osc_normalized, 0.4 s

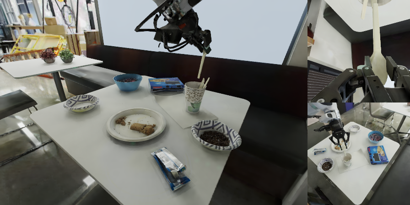R 489 -125 268, -33 -65 -68, 89 -45 -1, 30. Camera 268 471 345, 55 -70 -45, -79 -62 0

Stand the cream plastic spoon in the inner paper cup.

[0.018, 0.040, -0.295, -0.096, 0.052, 0.002, 1.00]
